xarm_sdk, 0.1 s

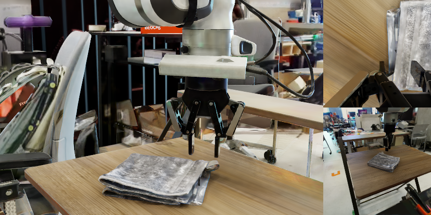R 667 63 71, 0 0 -100, -65 76 0, 44. Camera 213 -483 296, 54 82 -20, 83 -55 0
arm.set_servo_cartesian([667.0, 62.9, 71.0, -180.0, -0.2, -139.5])
arm.set_gripper_position(424)

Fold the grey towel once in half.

arm.set_servo_cartesian([672.0, 61.5, 53.2, -180.0, -0.2, -136.4])
arm.set_gripper_position(428)
